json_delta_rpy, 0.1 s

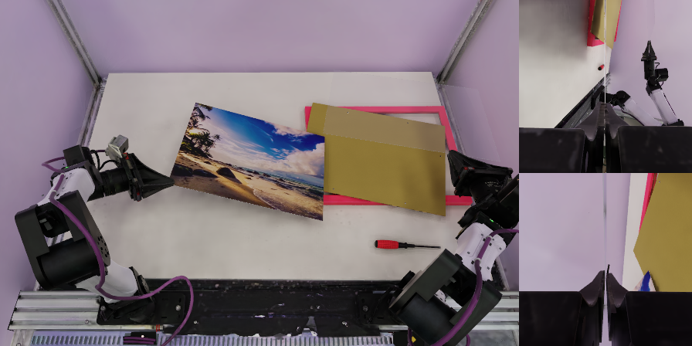R 303 -425 215, 97 -7 -25, -25 3 -97, 1. L 270 248 163, 46 -84 -28, 13 -25 96, 1. Camera -178 16 968, 50 1 -86, 0 -100 -1

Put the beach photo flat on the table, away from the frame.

{"right": {"position": {"x": -0.9, "y": -0.1, "z": -2.8}, "rotation": {"roll": 0.0, "pitch": 0.4, "yaw": -0.3}, "grip": 0.00}, "left": {"position": {"x": 0.8, "y": 8.9, "z": -0.2}, "rotation": {"roll": 0.4, "pitch": -0.4, "yaw": 0.5}, "grip": 0.00}}
